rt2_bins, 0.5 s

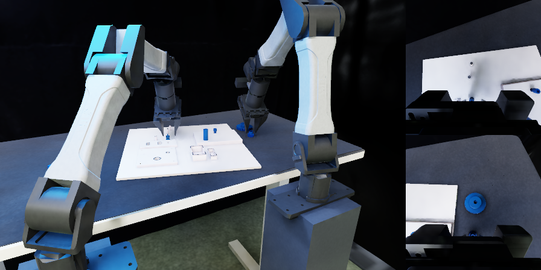R 376 -347 27, 48 -13 -87, -26 -97 0, 31. L 459 -70 35, 47 -22 -86, -41 -91 1, 37. Camera -364 195 344, 85 -40 -35, -43 -90 -1

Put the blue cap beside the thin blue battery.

0 128 128 128 128 128 128 146 128 128 128 128 128 128 127
